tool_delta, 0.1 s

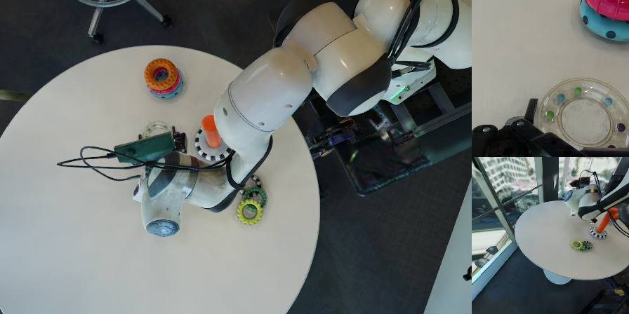R -213 1045 282, -18 61 77, 97 -3 25, 88. Camera 1066, 0 98 20, 100 0 0

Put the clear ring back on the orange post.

R494496506502498502500
